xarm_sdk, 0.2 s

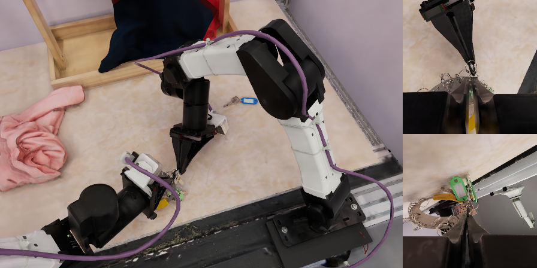R 194 -47 70, -61 26 -75, -69 -65 33, 2. L 163 0 90, 53 -81 -25, -84 -55 0, 6. Camera -118 3 724, 50 -15 -85, -30 -95 -1
right.set_servo_cartesian([194.2, -46.5, 69.5, 156.4, 35.0, -60.8])
right.set_gripper_position(21)
left.set_servo_cartesian([163.0, -0.5, 90.4, -179.5, -75.4, -57.4])
left.set_gripper_position(54)

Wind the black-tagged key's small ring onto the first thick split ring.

right.set_servo_cartesian([193.8, -46.5, 70.9, 156.8, 33.0, -59.7])
right.set_gripper_position(167)
left.set_servo_cartesian([163.2, 0.2, 89.5, -179.6, -75.3, -57.0])
left.set_gripper_position(0)
